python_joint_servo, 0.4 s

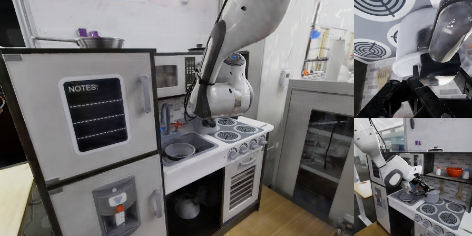R joints 6 43 -16 -115 22 201 1, 726 -191 104, 66 -34 -67, 46 89 0, 53. Camera 165 344 331, 80 -52 -31, -56 -83 -4
arm.servo_j([0.104, 0.752, -0.274, -2.004, 0.392, 3.513, 0.021])
arm.gripper.move(0.053)

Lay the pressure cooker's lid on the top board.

arm.servo_j([0.104, 0.754, -0.274, -2.002, 0.391, 3.513, 0.023])
arm.gripper.move(0.008)
